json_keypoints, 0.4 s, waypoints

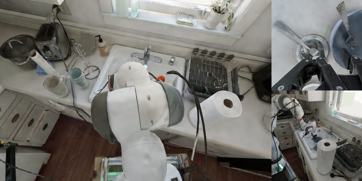R 567 43 -51, 16 5 -99, 92 35 17, 32. Camera 103 36 809, 45 -3 -89, -4 -100 1
{"arm": {"points": [548.1, 36.8, 66.9, 543.6, 33.5, -55.8, 591.4, 51.7, -47.0]}}

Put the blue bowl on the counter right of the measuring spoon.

{"arm": {"points": [558.8, 37.4, 58.8, 557.1, 34.2, -64.0, 605.3, 52.2, -54.0]}}
